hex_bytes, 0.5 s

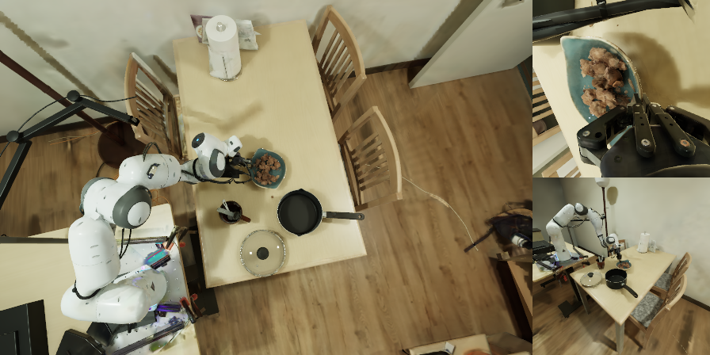R -73 1321 365, 53 84 -7, -83 54 15, 7. Camera 1368, 1 97 23, 100 -1 0

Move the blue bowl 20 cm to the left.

89D49F58080A81E82DFFF
